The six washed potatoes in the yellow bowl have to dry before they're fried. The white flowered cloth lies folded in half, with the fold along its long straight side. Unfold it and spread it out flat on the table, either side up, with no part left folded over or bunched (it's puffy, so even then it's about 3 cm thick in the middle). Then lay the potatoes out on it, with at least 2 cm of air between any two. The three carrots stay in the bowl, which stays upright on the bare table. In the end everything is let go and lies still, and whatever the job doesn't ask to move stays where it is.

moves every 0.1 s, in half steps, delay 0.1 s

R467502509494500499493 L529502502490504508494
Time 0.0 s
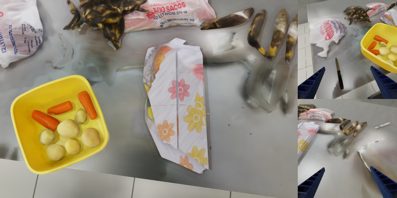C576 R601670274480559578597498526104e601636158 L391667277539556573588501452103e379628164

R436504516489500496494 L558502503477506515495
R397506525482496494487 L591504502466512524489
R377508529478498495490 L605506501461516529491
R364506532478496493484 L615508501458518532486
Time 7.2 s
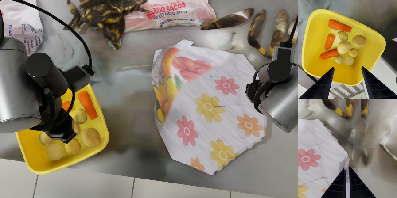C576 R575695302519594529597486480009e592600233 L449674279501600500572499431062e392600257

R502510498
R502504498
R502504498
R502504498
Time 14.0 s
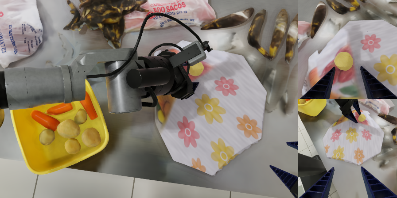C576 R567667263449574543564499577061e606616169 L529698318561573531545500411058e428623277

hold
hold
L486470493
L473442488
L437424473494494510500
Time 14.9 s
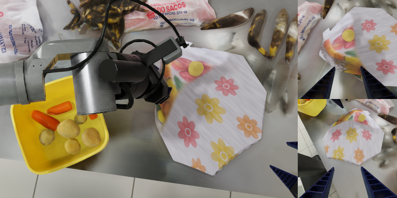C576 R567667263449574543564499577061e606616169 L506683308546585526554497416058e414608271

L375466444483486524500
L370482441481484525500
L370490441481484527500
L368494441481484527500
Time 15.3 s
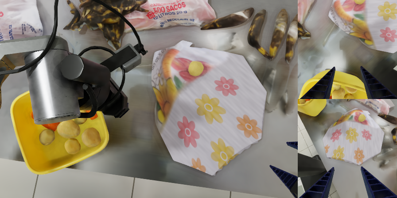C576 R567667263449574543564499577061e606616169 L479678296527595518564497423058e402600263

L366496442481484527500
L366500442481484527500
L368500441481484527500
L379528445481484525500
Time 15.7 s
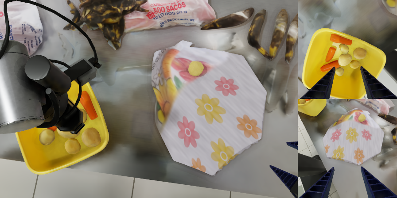C576 R567667263449574543564499577061e606616169 L451677284506600506573500432058e391599255

L395556452481486525500
L433576466485490518500
L472578484492494510500
L492546492495498505500e511506514
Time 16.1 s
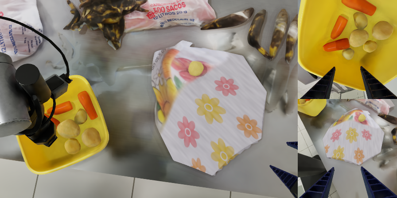C576 R567667263449574543564499577061e606616169 L433688277492600496579504438058e386601252

L499514494
hold
hold
hold
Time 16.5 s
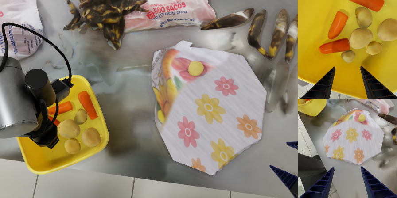C576 R567667263449574543564499577061e606616169 L433692276490599494579505439058e387602254

L500524498500500498494
L497548497500500498494
L494556491
L496548493
L497534495
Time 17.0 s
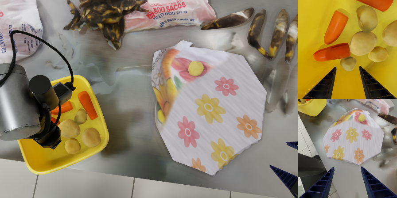C576 R567667263449574543564499577061e606616169 L432701276491599495579504439053e388605255

L497524495
L497512497500500500474
L499504496500500500474
L500500498500500500484
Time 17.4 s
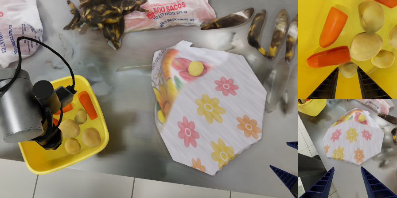C576 R567667263449574543564499577061e606616169 L432705275491599494579504439041e388606256

L500500500500500500488
L500500500500500500488
L500500500500500500488
L502468502
L505438503
L528400514507506492490
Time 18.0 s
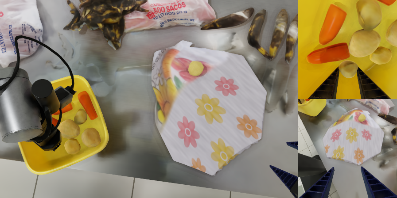C576 R567667263449574543564499577061e606616169 L432701274490599493579503439039e388605255

L545380519509508486490
L574382529514512479490
L593392531515516476490
L620428531515518474490
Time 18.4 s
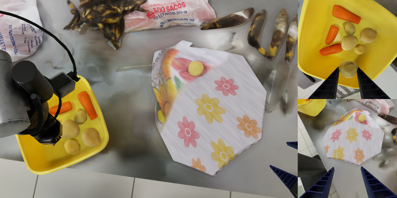C576 R567667263449574543564499577061e606616169 L443679278501600499575498434039e388598252

L636458533513516475490
L641486528511516475490
L644496529513516475490
L641514528513516475490
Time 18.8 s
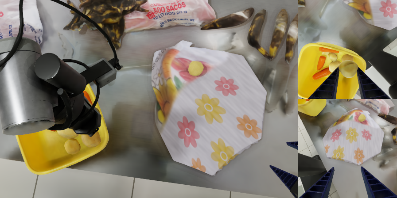C576 R567667263449574543564499577061e606616169 L471672284520598507565492425039e398596259

L641524528513516475490
L637538525511516475490
L633548526511514475490
L629558527509514475490e574536537
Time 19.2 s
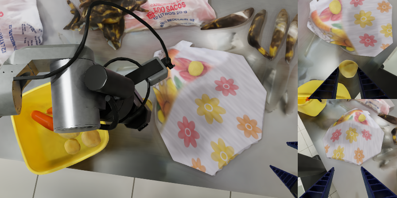C576 R567667263449574543564499577061e606616169 L500677290539591513554489417039e412600268

L625564525509516477490e577544534
L610564527510514479490
L599562521508512480490
L558556514506506488490
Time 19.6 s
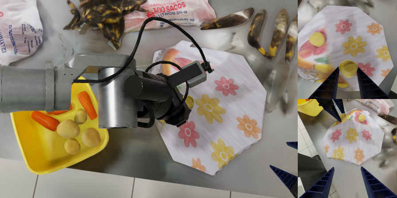C576 R567667263449574543564499577061e606616169 L525689295556582514542487410039e426609274

L524550505
L507528503500500500515
L502510500500500500515
L500500502500500500512
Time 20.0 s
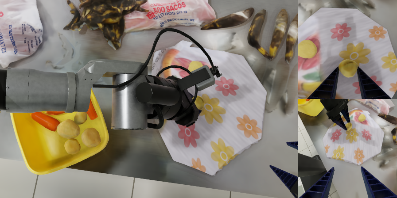C576 R567667263449574543564499577061e606616169 L530697297558580515541487410046e431615276

hold
hold
hold
hold
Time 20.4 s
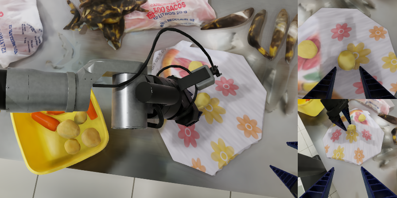C576 R567667263449574543564499577061e606616169 L530697297558580515541487410053e430614276

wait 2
L489470496
L478440493
L448410487493488508500
L421404475484478518500
L397416470482474522500
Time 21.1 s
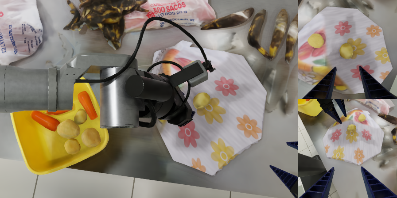C576 R567667263449574543564499577061e606616169 L522686294553584514547484413053e424607273

L382436465482472522500
L369464462481470525500
L365480463481472525500
L362494461481472525500
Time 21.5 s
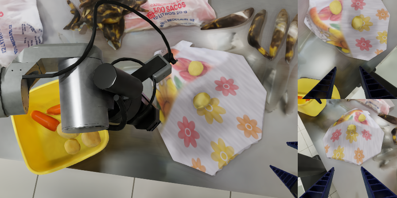C576 R567667263449574543564499577061e606616169 L497675287535593510567483427053e412597266

L360500462479470525500
L360508460479470525500
L362514461479470523500
L381548461479470523500
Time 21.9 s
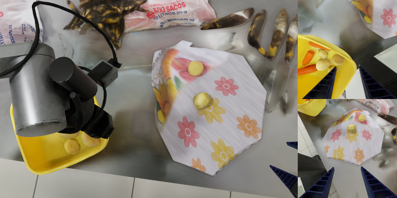C576 R567667263449574543564499577061e606616169 L468675279516599501583487446053e399595259

L400578463480470523500
L431584466485482516500
L458574477493492508500
L481542488
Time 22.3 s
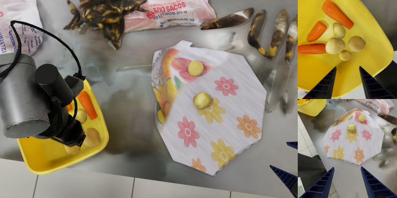C576 R567667263449574543564499577061e606616169 L450689273504600492592493461053e392599256

L492514492
hold
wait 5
L500524500
L502548498
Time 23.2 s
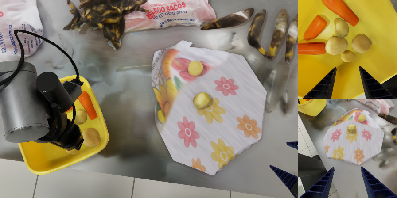C576 R567667263449574543564499577061e606616169 L449693272504600491592493462053e392601257

L500556490
L500548490
L498534492
L499524494
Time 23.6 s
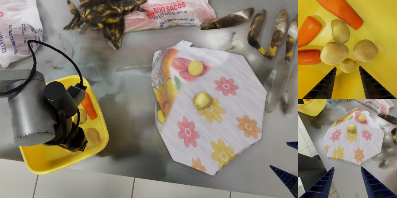C576 R567667263449574543564499577061e606616169 L449702271504600492592493462053e393603259

L501512496500502498474
L499506496500500498474
L500502498500500500484
L498502498498500500487
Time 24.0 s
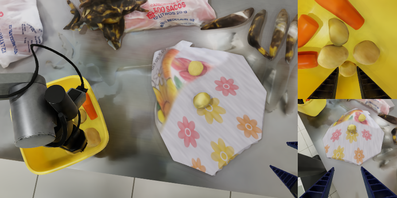C576 R567667263449574543564499577061e606616169 L449704271505600491592493462041e393604260

L498502498498500500487
L498502498500500502487
hold
hold
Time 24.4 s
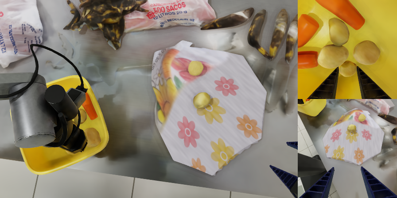C576 R567667263449574543564499577061e606616169 L449705271504600492592493462041e393604260

hold
hold
L498470502
L497438505
L526400517506514490490
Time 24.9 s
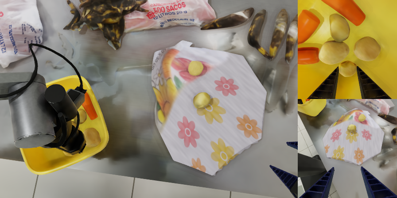C576 R567667263449574543564499577061e606616169 L448701270503599490592494462041e393603259

L550382522513526485490
L581384523520536479490
L602394518521542475490
L625428511521546475490
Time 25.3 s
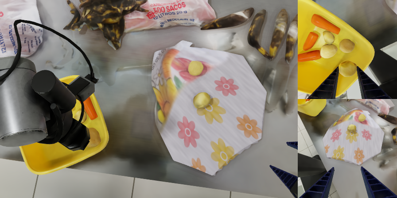C576 R567667263449574543564499577061e606616169 L460680273513599497582488444041e394596256

L639456506523546474490
L645490498521548475490
L647510498521546475490
L639536498519546475490
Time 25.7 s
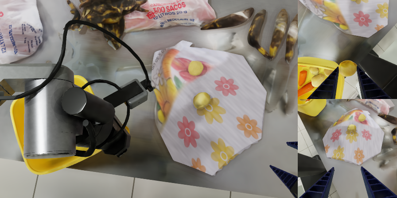C576 R567667263449574543564499577061e606616169 L488673274531595505555486418041e405594262

L635548499517546476490
L629564500517546476490
L624574503517544476490
L605576503516540478490e569558532
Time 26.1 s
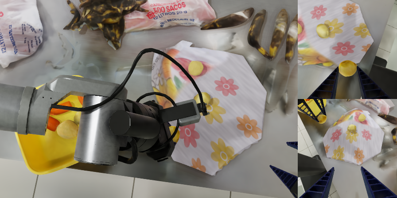C576 R567667263449574543564499577061e606616169 L516684275550587505522493403041e420602271

L593570504514536480490e562560523
L557558506508520490490
L525552503
L509526502500500500515
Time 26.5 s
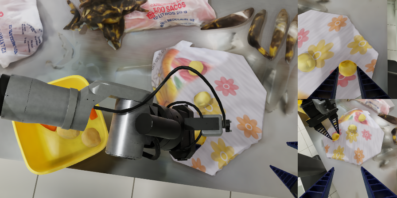C576 R567667263449574543564499577061e606616169 L532697275559581500501500400041e431612275

L502508500500500500515
L500498502500500500511
hold
hold
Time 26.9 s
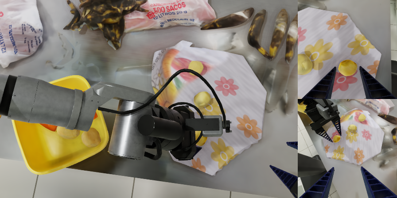C576 R567667263449574543564499577061e606616169 L532700275559581500501499400054e432614276

hold
hold
hold
hold
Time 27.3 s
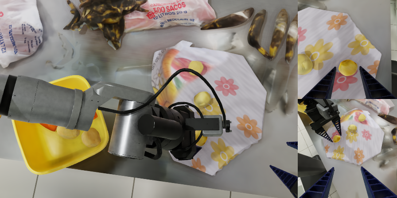C576 R567667263449574543564499577061e606616169 L532700275559581500501499400054e432614275

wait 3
L490470500
L475440499
L440418505502500508500
L407416504500500520500
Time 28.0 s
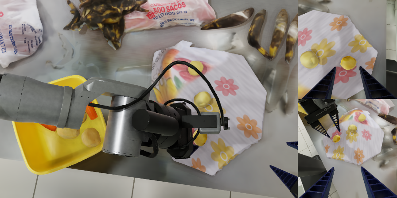C576 R567667263449574543564499577061e606616169 L527692276557582500501499400054e427609274

L387422509501498524500
L377432509500498527500
L365454510500498529500
L365466510500500527500
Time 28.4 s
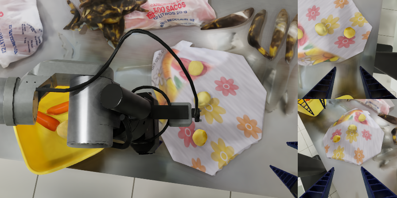C576 R567667263449574543564499577061e606616169 L503678277541591500503499400054e413599268

L358484507498500527500
L357494511500498527500
L357508509500498529505
L356516508498498529505
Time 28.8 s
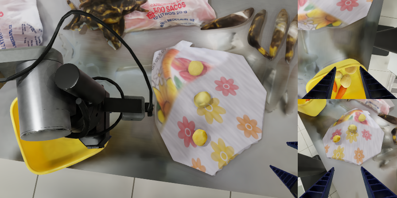C576 R567667263449574543564499577061e606616169 L474674279522598500503499400055e400596260

L374550506498498527500
L393582506498498527500
L425588496496498517500
L454578496497498507500
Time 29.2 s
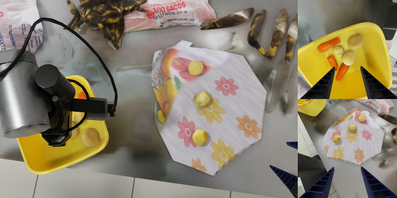C576 R567667263449574543564499577061e606616169 L450685282504600500504500400058e393599257

L479544497
L492516493
hold
hold
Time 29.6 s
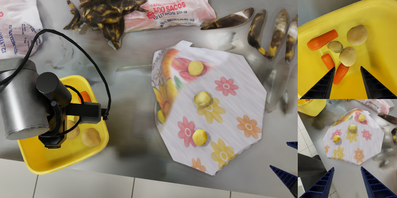C576 R567667263449574543564499577061e606616169 L446693281502600499504499400058e391602257

L500526498
L502550498500500502500
L498556492
L501548494
L499536496
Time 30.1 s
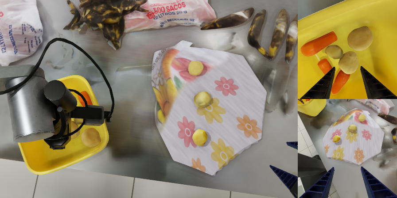C576 R567667263449574543564499577061e606616169 L446701281501600500504500400058e393604259

L499526496
L500514498498500500476
L500506498498500500476
L500502498500500500486
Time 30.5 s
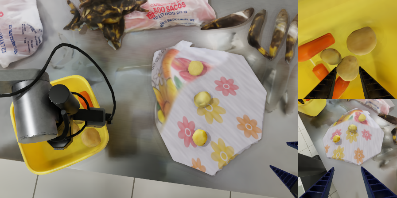C576 R567667263449574543564499577061e606616169 L446705281501600499504499400050e393606261

L500502498500500500486
L500502498500500500486
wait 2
L498468498
L498436498
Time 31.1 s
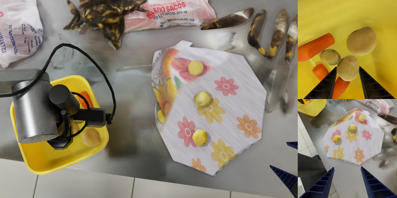C576 R567667263449574543564499577061e606616169 L446704280501600499504499400050e393605260

L526400517505500495490
L551382526506498488490
L581388543511496483490
L599402550512492481490
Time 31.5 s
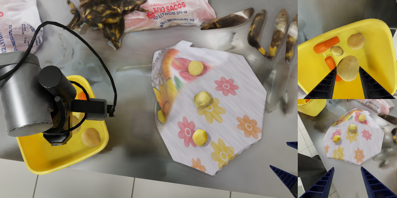C576 R567667263449574543564499577061e606616169 L452685283506600500506499400050e395599258

L622442551510494481490
L633474556510494479490
L635512554508494480490
L631532555508492482490
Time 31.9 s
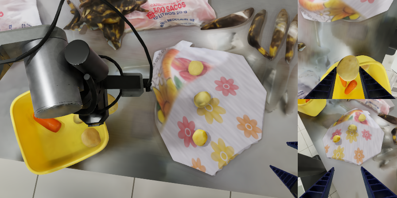C576 R567667263449574543564499577061e606616169 L478676293520598507511505401050e407597264

L623554548508492482490
L617564548508492482490
L601570541507494484490
L593568539507494484490
